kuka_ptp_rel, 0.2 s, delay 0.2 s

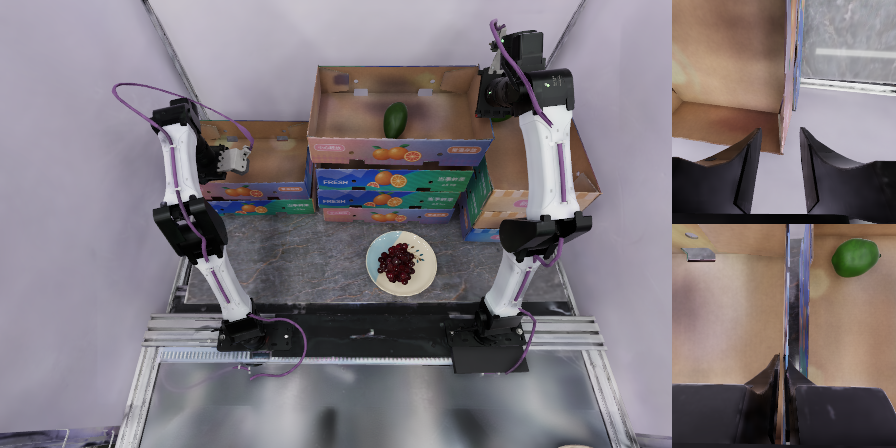R joints 6 110 143 -75 8 8, 440 -276 379, 75 -4 -66, -7 -100 -2, 4. L joints 15 116 124 -88 3 107, 403 438 223, 17 -1 -99, -98 5 -17, 37. Camera -180 47 955, 49 3 -87, -1 -100 -5

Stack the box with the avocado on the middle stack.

R: PTP_REL {A1 -0.22, A2 -0.72, A3 -3.37, A4 2.54, A5 -0.35, A6 -0.10}
R: GRIP(0.7)
L: GRIP(36.2)
